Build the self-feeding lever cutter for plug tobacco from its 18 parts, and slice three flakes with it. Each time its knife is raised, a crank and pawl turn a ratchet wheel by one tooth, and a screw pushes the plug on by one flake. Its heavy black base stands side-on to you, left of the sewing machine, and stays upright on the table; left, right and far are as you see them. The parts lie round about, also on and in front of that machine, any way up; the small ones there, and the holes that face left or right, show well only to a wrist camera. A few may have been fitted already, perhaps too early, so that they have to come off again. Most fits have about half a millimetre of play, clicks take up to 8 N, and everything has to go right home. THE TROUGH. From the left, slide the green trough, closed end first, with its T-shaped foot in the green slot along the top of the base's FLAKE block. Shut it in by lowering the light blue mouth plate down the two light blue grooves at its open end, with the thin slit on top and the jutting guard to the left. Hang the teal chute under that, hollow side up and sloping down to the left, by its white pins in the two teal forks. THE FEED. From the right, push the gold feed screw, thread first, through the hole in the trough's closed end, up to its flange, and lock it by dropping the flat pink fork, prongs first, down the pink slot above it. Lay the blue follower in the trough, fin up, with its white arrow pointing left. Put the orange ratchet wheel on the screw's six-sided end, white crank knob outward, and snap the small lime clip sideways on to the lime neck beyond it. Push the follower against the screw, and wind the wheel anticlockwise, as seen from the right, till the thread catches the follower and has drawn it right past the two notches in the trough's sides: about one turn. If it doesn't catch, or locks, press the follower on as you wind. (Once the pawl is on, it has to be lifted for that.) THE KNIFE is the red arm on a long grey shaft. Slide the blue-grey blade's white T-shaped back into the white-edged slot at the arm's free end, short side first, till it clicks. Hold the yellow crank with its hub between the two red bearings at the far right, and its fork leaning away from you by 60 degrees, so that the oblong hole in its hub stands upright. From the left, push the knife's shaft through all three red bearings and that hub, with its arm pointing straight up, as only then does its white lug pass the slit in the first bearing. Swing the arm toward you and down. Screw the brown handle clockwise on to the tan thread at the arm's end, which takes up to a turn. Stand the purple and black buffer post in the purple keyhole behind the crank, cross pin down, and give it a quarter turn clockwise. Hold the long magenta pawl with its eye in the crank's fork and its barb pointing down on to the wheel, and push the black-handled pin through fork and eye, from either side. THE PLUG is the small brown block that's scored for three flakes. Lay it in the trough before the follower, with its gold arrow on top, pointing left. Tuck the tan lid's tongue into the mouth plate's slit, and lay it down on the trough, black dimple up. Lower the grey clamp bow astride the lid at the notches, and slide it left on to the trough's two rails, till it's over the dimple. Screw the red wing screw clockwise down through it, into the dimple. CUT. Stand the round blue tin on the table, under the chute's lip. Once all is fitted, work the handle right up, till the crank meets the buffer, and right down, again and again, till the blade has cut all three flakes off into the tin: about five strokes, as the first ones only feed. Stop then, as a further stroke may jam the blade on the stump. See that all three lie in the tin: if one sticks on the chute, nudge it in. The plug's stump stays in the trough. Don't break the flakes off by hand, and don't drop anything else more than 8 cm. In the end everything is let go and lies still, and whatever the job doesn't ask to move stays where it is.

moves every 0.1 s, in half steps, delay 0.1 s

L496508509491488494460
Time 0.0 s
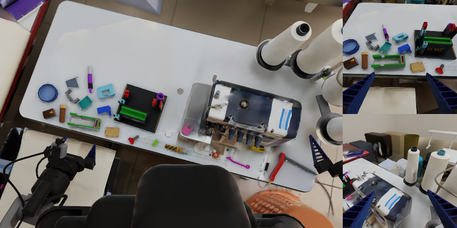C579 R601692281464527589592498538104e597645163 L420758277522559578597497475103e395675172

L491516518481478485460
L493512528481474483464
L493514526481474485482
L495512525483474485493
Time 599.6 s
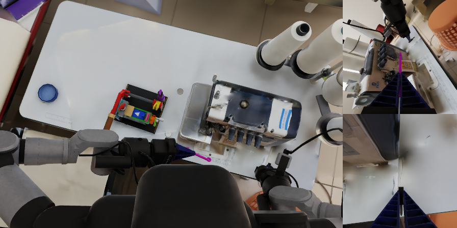C579 R591783256518586548594499467009e621669219 L518739264594533494470576442005e395681257

L492492501463494489496
L493490503465494488496
L493490503465496488496
L493492503465496488496
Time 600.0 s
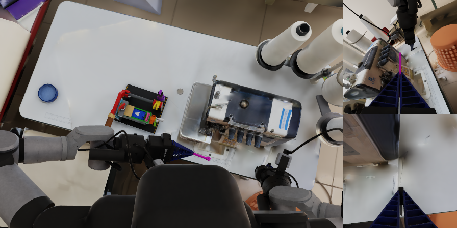C579 R591783256518586548594499467009e621669219 L516737264597522491479559422005e395681257

L493490503465496486496
L493490503463496487496
L493490503463496489496
L493488503465496488496
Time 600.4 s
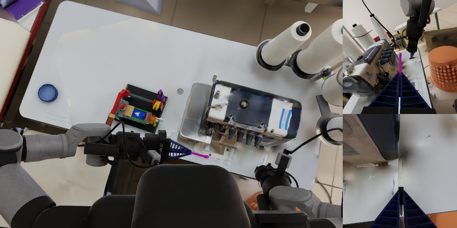C579 R591783256518586548594499467009e621669219 L515735265599512490486541410005e396681258

L492488501465496486496
L490490502463496487496
L490492502463496487496
L491492504463496487496
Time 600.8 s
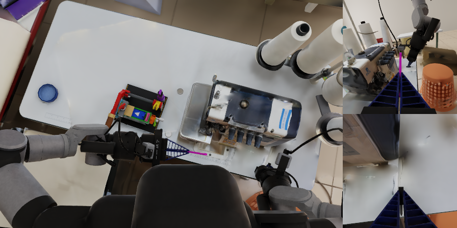C579 R591783256518586548594499467009e621669219 L513732265600498492492513401005e398684258

L493492503463498487496
L491492504463498489496
L491492504463498487496e504520487
L490492502463498487496e503524483
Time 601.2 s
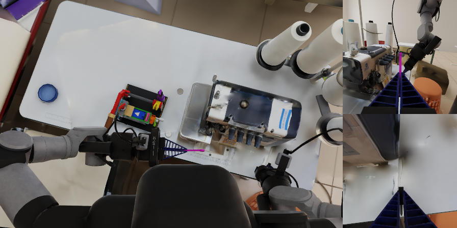C579 R591783256518586548594499467009e621669219 L511730266599487495493486401005e399687257

L491490504465496486496
L491488508465496484496
L491492506465498484496
L491494506465500484496
